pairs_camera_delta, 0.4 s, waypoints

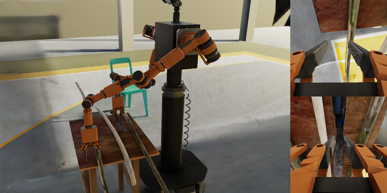R -199 175 1977, 0 94 34, 94 -12 33, 21. L -302 345 1475, 0 94 33, 97 -9 24, 51. Base. Camera 911, 0 -94 -34

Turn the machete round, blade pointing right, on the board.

R: position x=-20 y=-10 z=+12 rotation rx=-0.4 ry=-25.3 rz=-9.2 grip=-21 | L: position x=+0 y=+0 z=+0 grip=+2 | base forward=+0 left=+0 turn_left=+0.0
